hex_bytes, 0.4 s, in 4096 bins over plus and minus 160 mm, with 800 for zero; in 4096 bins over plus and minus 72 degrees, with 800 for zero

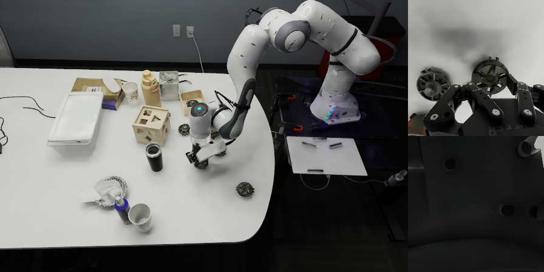R -14 1102 757, 1 100 0, -86 0 -50, 59. Camera 1140, 0 77 64, 100 0 0

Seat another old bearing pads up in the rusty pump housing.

61D6094CF7FF7F3660CA9
